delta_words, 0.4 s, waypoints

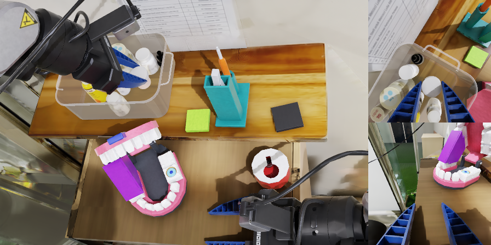R -157 733 179, -95 29 13, 14 0 99, 47. L -283 640 459, 38 91 20, 42 2 -91, 36. Camera 717, -25 85 46, 96 28 0

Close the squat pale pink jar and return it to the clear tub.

R right 0 tipaway 0 open 1 L right 2 down 22 away 1 tipaway 0 close 36
